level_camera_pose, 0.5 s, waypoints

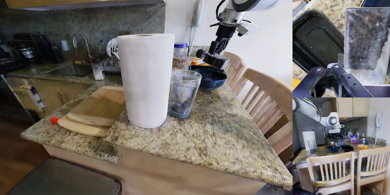R 370 168 675, -8 98 18, -80 4 -60, 56. Camera 304, -1 53 85, 100 2 0
R593542419492598518420504440056

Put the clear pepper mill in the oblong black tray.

R599551442501600500469500405016
